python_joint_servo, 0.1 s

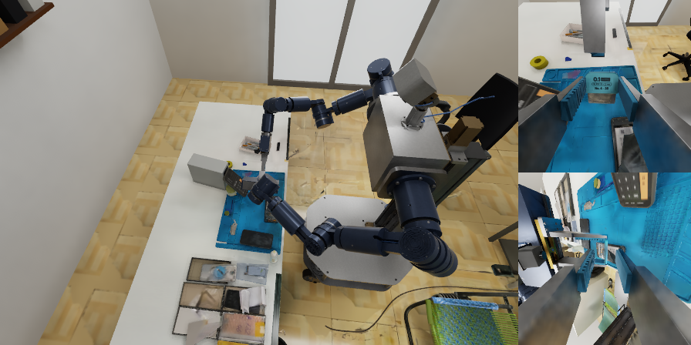R joints 149 -93 55 56 68 -80 -144, 500 -85 147, 2 74 -67, 0 -67 -74, 26. L joints -132 -108 128 -54 -53 66 56, 496 -45 124, -2 -76 -65, -100 2 0, 38. Camera 420 710 1197, 7 -59 -80, -99 -12 -1
right.servo_j([2.595, -1.630, 0.961, 0.984, 1.190, -1.388, -2.513])
right.gripper.move(0.026)
left.servo_j([-2.307, -1.891, 2.241, -0.942, -0.928, 1.155, 0.976])
left.gripper.move(0.038)

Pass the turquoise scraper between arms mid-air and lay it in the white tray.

right.servo_j([2.574, -1.636, 0.955, 1.006, 1.169, -1.370, -2.499])
left.gripper.move(0.023)
